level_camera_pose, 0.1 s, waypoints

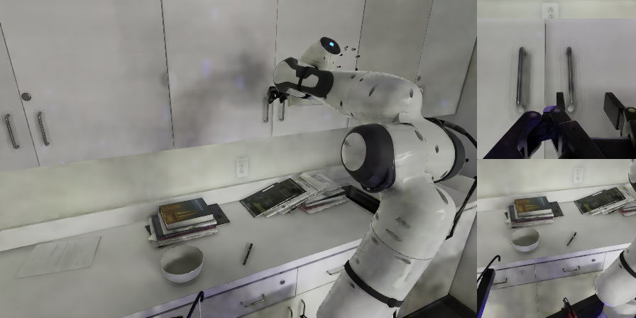R 150 176 1113, -33 58 75, -92 -1 -40, 47. Camera 837, 0 36 93, 100 0 0
R537544528467558575408499460047

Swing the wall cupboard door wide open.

R534552540468557576408500461048
